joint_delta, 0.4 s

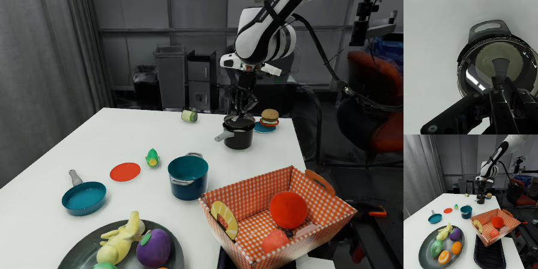R joints -45 32 1 -111 2 148 -87, 471 -445 124, 8 -5 -100, -67 73 -9, 11. Camera 482 403 511, 13 -86 -49, -99 -14 -1

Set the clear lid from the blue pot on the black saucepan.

R498520501510501512497489
